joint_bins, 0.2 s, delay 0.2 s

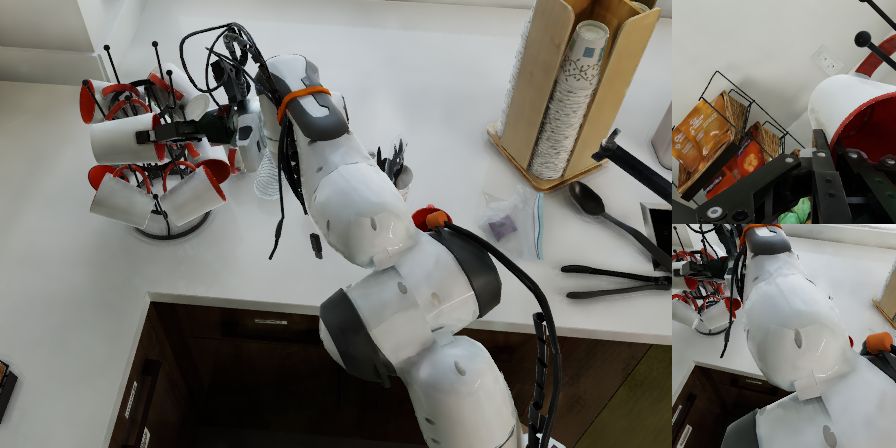R joints -7 28 -22 -89 102 109 115, 797 -129 380, 74 66 -12, 35 -54 -77, 5. Camera 19 321 1245, 37 -47 -80, -78 -62 0

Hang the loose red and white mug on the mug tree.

129 130 129 124 133 133 103 0
